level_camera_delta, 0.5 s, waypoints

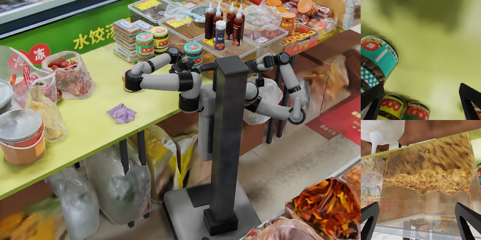R 367 1365 2147, -23 65 73, -96 0 -29, 89. L 9 1398 2146, 1 93 37, -66 28 -70, 89. Base. Camera 1515, 0 62 78, 100 0 0

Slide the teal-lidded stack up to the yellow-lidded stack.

R500500500500500500499 L593511551512542544501 B500500500
